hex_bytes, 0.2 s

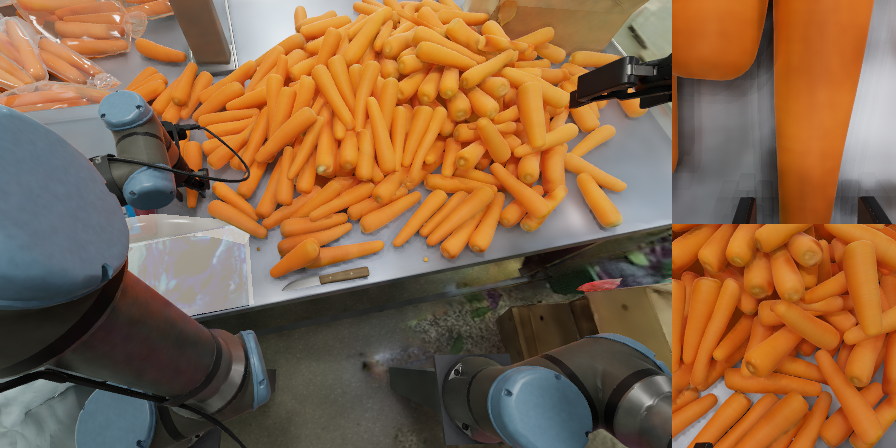R 357 319 314, 1 88 48, 100 -1 -1, 87. L -363 722 390, -4 100 4, 98 3 21, 53. Camera 747, 1 92 40, 100 -1 0

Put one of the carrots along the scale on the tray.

8008008008008008000118848108097DF7FB840694
